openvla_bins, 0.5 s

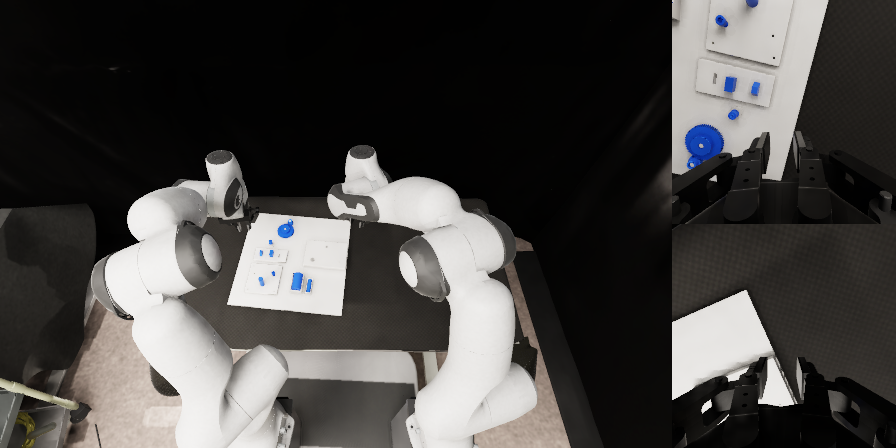R 71 -11 1307, 0 57 82, 88 40 -28, 28. L -313 7 1289, 0 57 82, -99 12 -9, 23. Camera 1202, 0 -57 -82

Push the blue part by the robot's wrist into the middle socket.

128 128 128 128 128 128 84 128 128 129 128 128 128 69
